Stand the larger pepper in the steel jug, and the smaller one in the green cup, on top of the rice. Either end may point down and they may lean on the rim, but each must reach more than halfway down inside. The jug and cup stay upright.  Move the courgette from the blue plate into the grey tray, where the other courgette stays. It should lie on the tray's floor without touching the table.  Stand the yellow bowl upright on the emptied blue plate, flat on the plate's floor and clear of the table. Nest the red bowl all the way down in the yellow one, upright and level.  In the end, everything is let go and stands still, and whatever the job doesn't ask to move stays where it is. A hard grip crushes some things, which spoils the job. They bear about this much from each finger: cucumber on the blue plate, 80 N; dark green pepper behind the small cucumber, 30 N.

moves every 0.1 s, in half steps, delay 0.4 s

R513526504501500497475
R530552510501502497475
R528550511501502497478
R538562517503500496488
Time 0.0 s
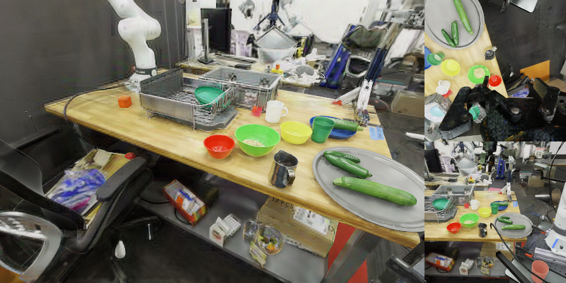C532 R563496358480598493429481432084e643419262

R541568519504500495500
R539556518505498497500
R541564519505498497500
R546568519504498495500
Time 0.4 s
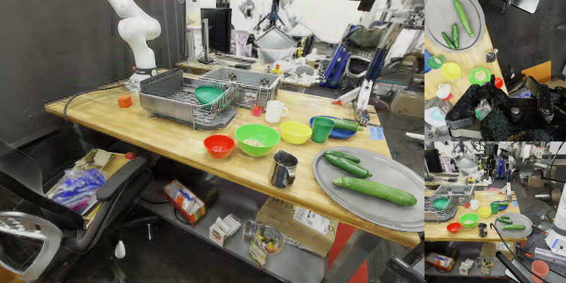C532 R565501358482598492428481433061e643419263

R551578521504500495500
R540562518504498495500
R540564518504498495500
R543566518504498495500
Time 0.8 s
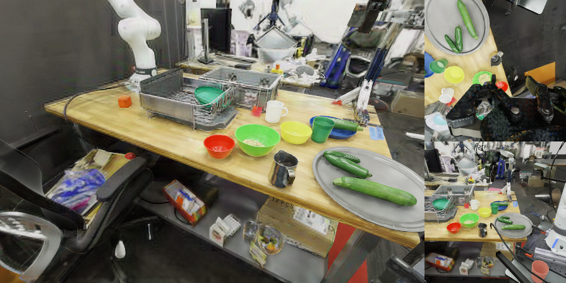C532 R570511360483598493427483434059e643419263

R548576520506498495500
R540560518505498497500
R542564517505498497500
R544566520504498495500
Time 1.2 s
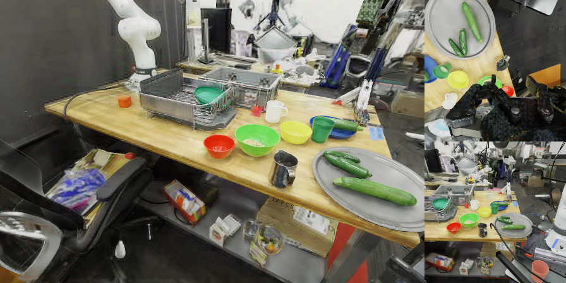C532 R576522362486599493426485434059e642419265

R549576522504498495500
R540560518
R541564519504498495500
R544568520504498495500
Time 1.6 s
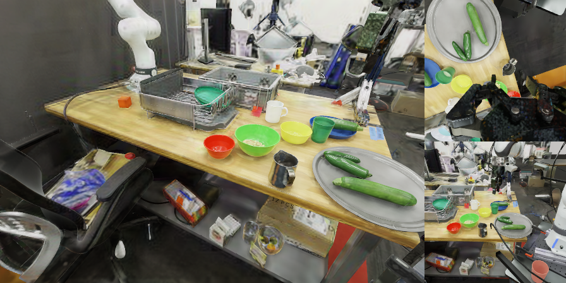C532 R582532364488599495425487435059e640419268

R549578522504498495500
R540562518504498495500
R543566518504498495500
R544568520504498495500
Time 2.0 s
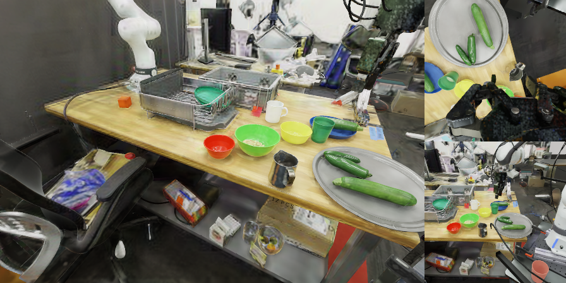C532 R587542366490599495425489435059e638419272

R549576522504498495500
R541560519504498495500
R543566518504498494500
R544568520504498494500
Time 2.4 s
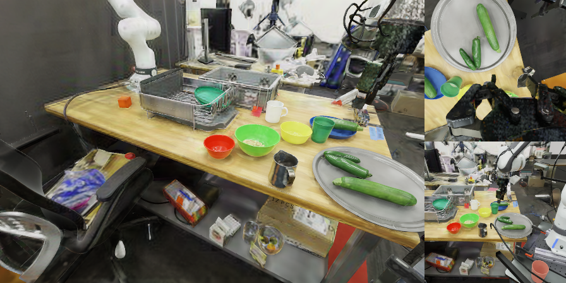C532 R592551367491600496424491436059e636419277

R549578522504498494500
R541562519
R543566518
R544570520503498496500
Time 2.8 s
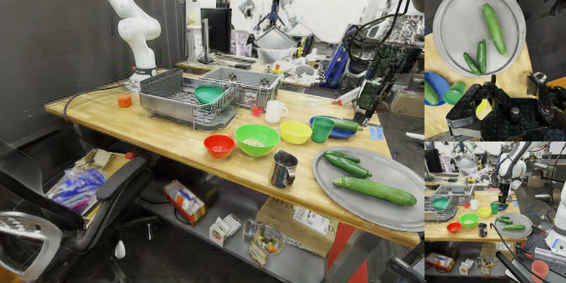C532 R599562369494600497423493436059e633421285

R547576521504500495500
R537560519
R533558517
R530550519
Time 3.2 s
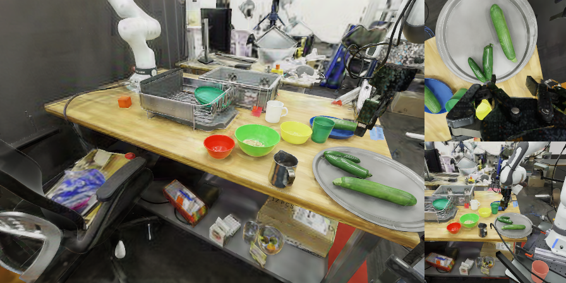C532 R604571370496600498423496436059e629423292

R528546519504500498500
R521532519
R514530520
R513524520
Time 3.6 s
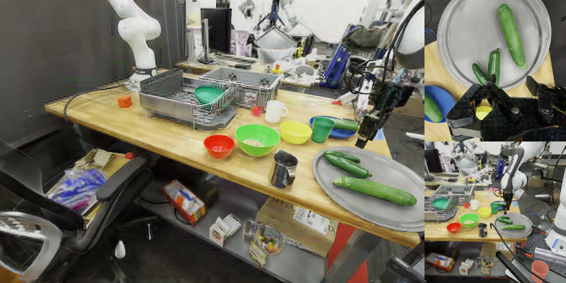C532 R610581372498600499422498437059e626426300

R513522520
R513522520
R510520520
R507520519
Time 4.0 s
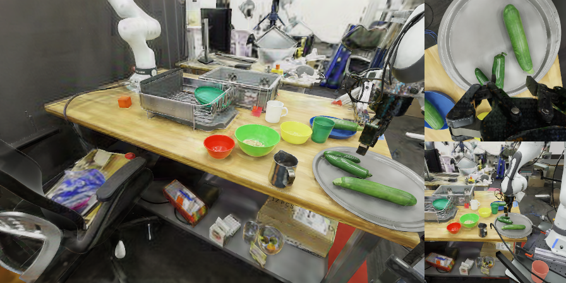C532 R613586372500600499422499437059e624429305

R506520517
R504518516503498501500
R501512515
R499508516
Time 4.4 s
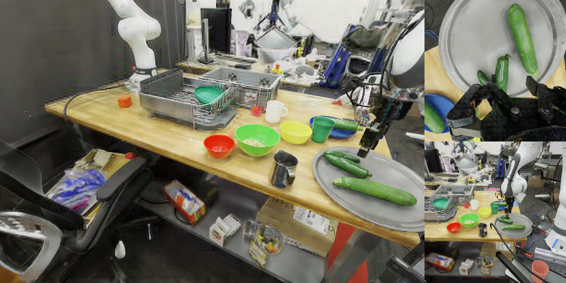C532 R615589373500600499422500437059e624430308

R498502514
R498500514
R497500513
R497500513
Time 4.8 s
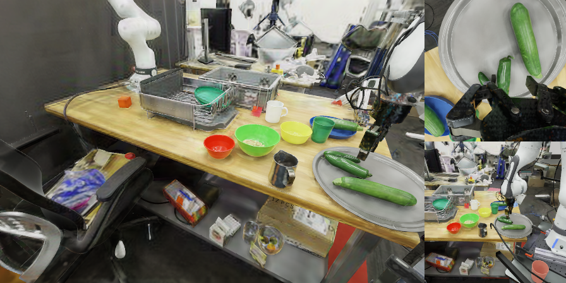C532 R616591373501600499422500437059e624431309

R498500510
R499502507
R500502504
hold
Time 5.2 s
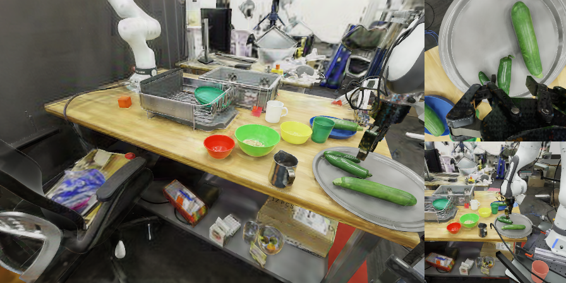C532 R616591374500600500422500437059e623432310

hold
hold
hold
hold
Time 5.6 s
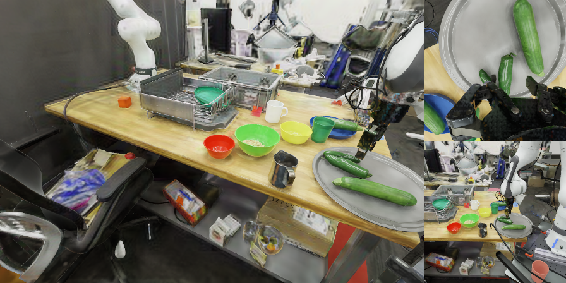C532 R616592375500600500423500437059e624432310

R504518498500504500500
R506540499500508500500
R508564498499508498500
R508584498
R505582502
R502574504
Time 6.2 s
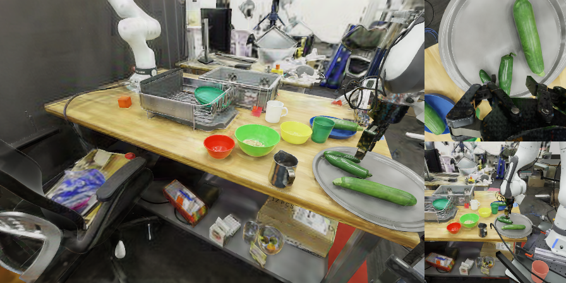C532 R616592375499600501422500438059e623433312

R501558506
R499546507
R499528507
R498514505
